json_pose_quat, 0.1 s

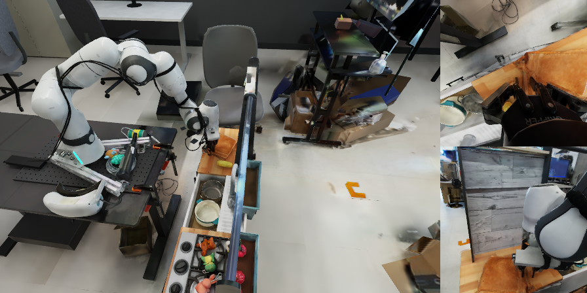R 524 296 20, -1 0 -100, 37 93 -1, 36. Camera 758 -649 1014, -13 70 -70, 98 18 0
{"arm": {"position": [0.524, 0.296, 0.020], "rotation": [0.005, -0.188, -0.982, 0.002], "gripper": 0.036}}

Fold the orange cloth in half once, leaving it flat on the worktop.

{"arm": {"position": [0.527, 0.298, 0.019], "rotation": [-0.001, -0.179, -0.984, -0.002], "gripper": 0.000}}
